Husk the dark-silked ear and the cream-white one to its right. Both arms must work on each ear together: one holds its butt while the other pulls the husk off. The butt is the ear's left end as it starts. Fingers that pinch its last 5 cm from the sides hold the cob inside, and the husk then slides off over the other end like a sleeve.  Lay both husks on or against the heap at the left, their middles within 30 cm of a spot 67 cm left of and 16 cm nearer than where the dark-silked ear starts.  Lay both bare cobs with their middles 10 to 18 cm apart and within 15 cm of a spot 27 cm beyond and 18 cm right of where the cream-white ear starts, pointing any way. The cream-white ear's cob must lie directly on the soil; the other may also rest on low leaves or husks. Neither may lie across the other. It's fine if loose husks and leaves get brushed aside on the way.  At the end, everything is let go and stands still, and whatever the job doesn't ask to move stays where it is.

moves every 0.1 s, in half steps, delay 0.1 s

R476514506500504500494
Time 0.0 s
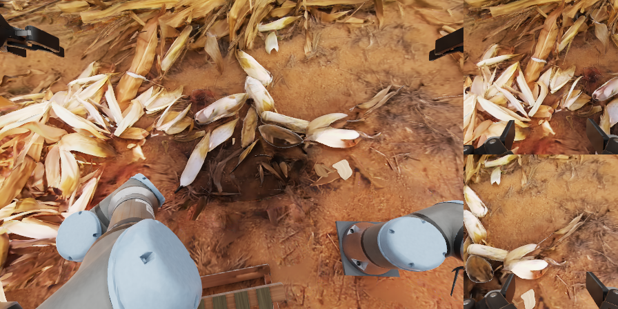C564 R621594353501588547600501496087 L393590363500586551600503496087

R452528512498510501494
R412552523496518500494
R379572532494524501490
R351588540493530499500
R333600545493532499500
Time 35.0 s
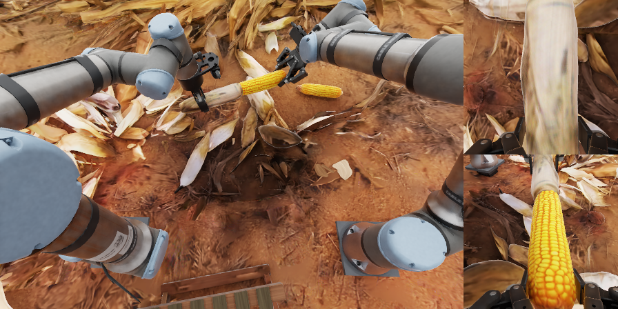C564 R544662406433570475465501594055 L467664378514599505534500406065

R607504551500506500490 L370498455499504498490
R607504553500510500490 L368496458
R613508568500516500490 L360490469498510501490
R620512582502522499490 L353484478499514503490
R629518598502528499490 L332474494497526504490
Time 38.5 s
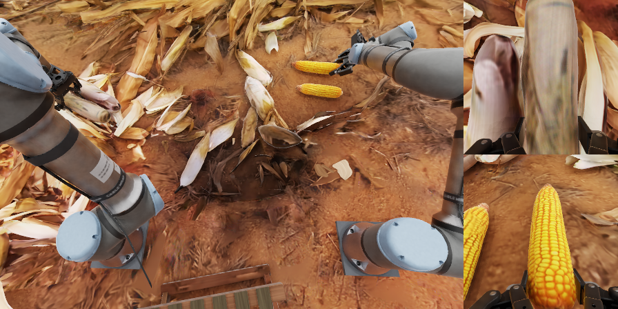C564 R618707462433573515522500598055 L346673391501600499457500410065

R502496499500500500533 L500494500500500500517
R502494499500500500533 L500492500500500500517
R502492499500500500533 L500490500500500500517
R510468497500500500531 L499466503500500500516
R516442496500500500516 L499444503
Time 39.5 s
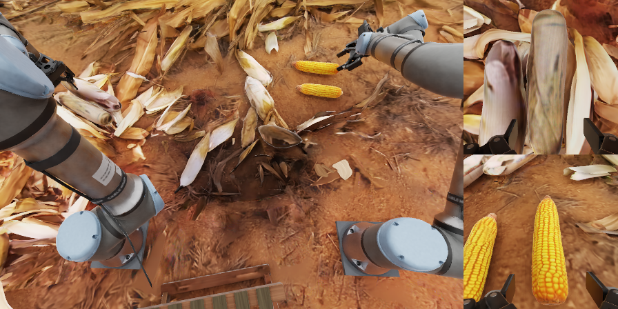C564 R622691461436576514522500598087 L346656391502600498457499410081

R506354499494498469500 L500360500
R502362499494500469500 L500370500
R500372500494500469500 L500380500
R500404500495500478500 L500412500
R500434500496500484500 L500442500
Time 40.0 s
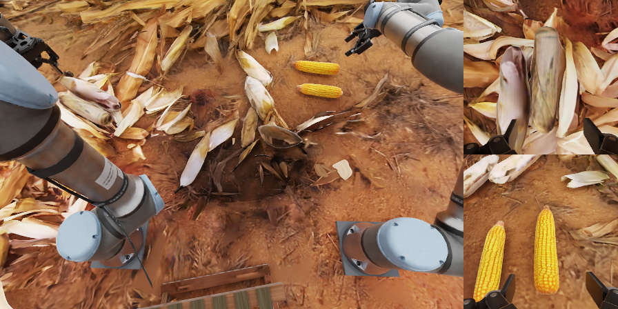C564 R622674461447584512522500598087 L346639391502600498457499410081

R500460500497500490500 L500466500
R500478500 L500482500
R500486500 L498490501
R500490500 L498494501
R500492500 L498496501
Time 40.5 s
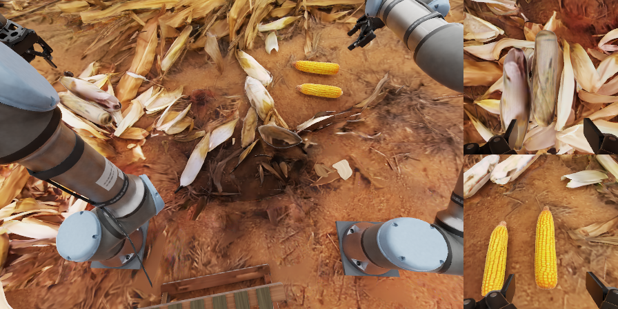C564 R622669461451586510522501598087 L346635391502600499457499410081

R500496500
hold
hold
hold
hold
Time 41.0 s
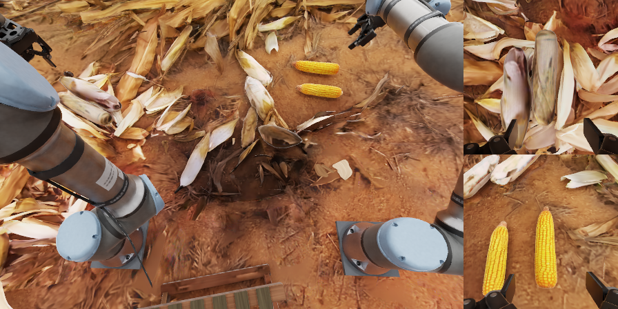C564 R622669461451587510522501598087 L346635391501600499457499410081

hold
hold
hold
hold
hold
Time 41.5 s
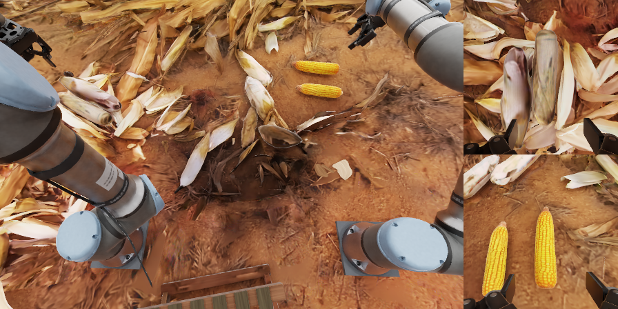C564 R622669461451587511522500598087 L346635391501600499457500410081

hold
hold
hold
hold
hold
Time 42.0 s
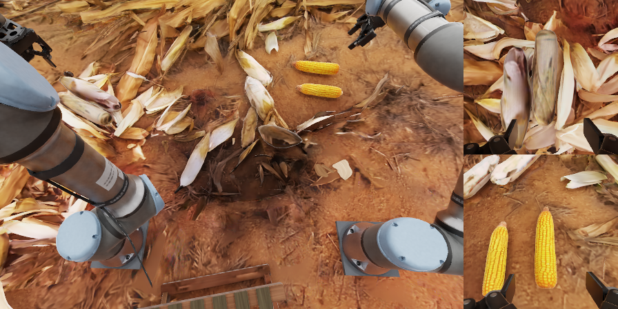C564 R622669461451586511522500598087 L346635391501600499457499410081

done
